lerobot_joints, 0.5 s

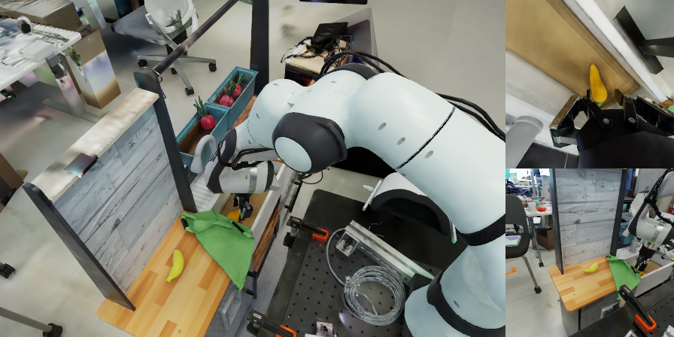R joints -12 72 -7 -89 47 159 -104, 573 -212 -42, 10 12 -99, -72 70 1, 57. Camera 245 361 914, 29 -60 -74, -90 -43 0
{"j1.pos": -12.3, "j2.pos": 71.8, "j3.pos": -7.3, "j4.pos": -89.1, "j5.pos": 46.8, "j6.pos": 158.7, "j7.pos": -103.9, "grip.pos": 67}

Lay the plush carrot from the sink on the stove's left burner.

{"j1.pos": -12.7, "j2.pos": 77.4, "j3.pos": -7.2, "j4.pos": -82.8, "j5.pos": 46.8, "j6.pos": 158.5, "j7.pos": -103.1, "grip.pos": 68}
